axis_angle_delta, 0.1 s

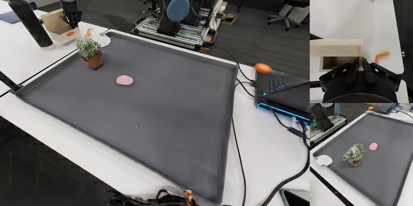R 378 -484 59, -2 -31 -95, -100 9 0, 10. Camera 921 311 408, -55 -24 -80, -43 90 3

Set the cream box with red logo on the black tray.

position: 1.5 2.4 1.9; rotation: -0.71 0.54 0.45 2.3; gripper: 0.0
